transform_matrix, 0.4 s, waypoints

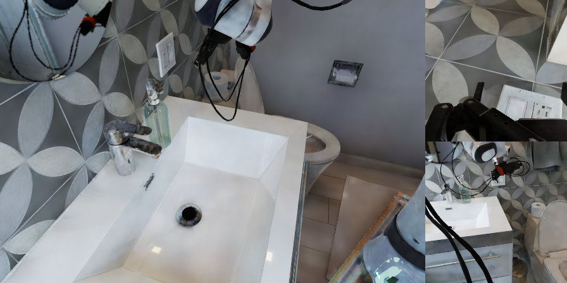R 735 -17 274, 63 8 -77, -47 83 -30, 84. Camera 58 501 644, 58 -48 -66, -64 -77 0
matrix: -0.614 -0.474 0.631 0.735 -0.553 0.829 0.085 -0.017 -0.563 -0.297 -0.771 0.274; gripper: 0.084

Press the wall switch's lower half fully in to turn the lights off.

matrix: -0.607 -0.487 0.628 0.723 -0.570 0.817 0.082 -0.016 -0.553 -0.308 -0.774 0.273
